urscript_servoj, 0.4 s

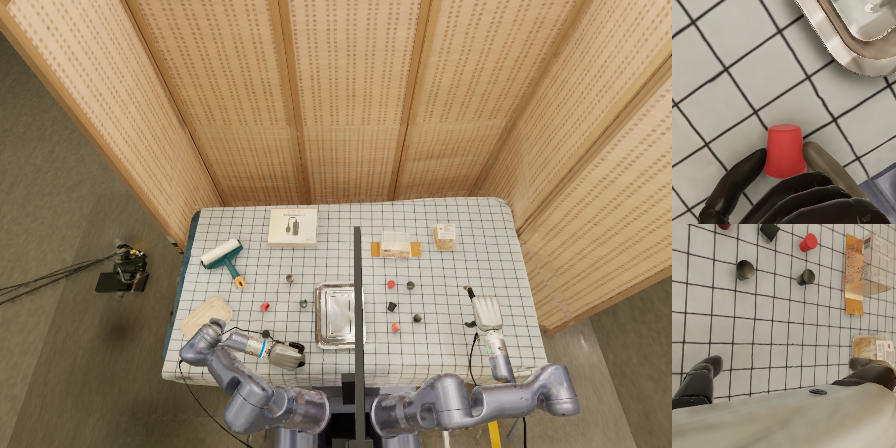R joints 5 -66 2 -93 -86 84 -8, 333 -389 176, 42 37 -83, 88 4 47, 104, tips -7 68 140, -12 157 139, -25 79 102, -36 78 79, -53 79 71. L joints -40 -92 12 -41 157 86 42, 210 183 16, 13 -9 -99, -54 -84 0, 23, tips 32 94 112, 60 115 132, 54 76 86, 61 79 67, 72 81 52. Camera -83 13 1416, 50 3 -86, 3 -100 -2
servoj([0.0899, -1.1459, 0.0342, -1.6248, -1.4933, 1.4660, -0.1445]) # right
rq_move(0) # right
set_thumb([-0.007, 0.068, 0.140]) # right
set_index([-0.012, 0.157, 0.139]) # right
set_middle([-0.025, 0.079, 0.102]) # right
set_ring([-0.036, 0.078, 0.079]) # right
set_little([-0.053, 0.079, 0.071]) # right
servoj([-0.7055, -1.6024, 0.2141, -0.7082, 2.7482, 1.4940, 0.7246]) # left
rq_move(196) # left
set_thumb([0.032, 0.094, 0.112]) # left
set_index([0.060, 0.115, 0.132]) # left
set_middle([0.054, 0.076, 0.086]) # left
set_ring([0.061, 0.079, 0.067]) # left
set_little([0.072, 0.081, 0.052]) # left

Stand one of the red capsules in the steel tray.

servoj([-0.7801, -1.4271, 0.2065, -1.0428, 2.6869, 1.3049, 0.6539]) # left
rq_move(238) # left
